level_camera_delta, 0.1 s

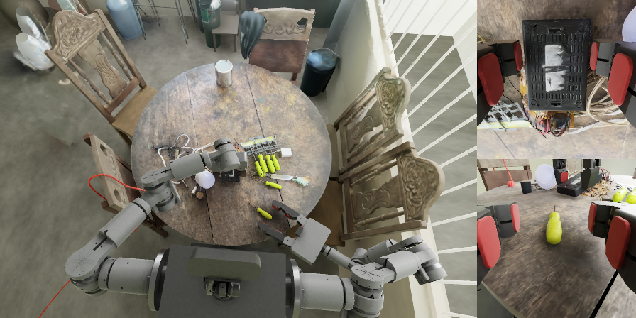R 163 1279 269, -80 20 57, 58 1 81, 106. L -25 1276 479, 5 99 11, -100 4 1, 106. Camera 1317, 1 91 41, 100 -1 0

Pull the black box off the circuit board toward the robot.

R498507501500500501500 L500506500500500500500
